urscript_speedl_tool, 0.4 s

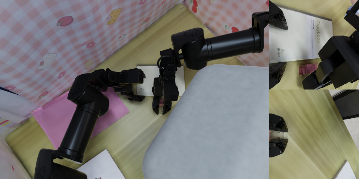R 109 861 99, -3 79 -61, -100 -3 1, 17. L 46 879 212, 65 76 5, -1 8 -100, 80. Camera 886, 0 97 22, 100 0 0

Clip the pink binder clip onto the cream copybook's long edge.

speedl(in_tool([-0.002, -0.001, 0.005, 0.01, -0.30, 0.00]), a=5) # right
rq_move(255) # right
speedl(in_tool([0.003, -0.001, -0.003, -0.08, 0.00, -0.07]), a=5) # left
rq_move(48) # left
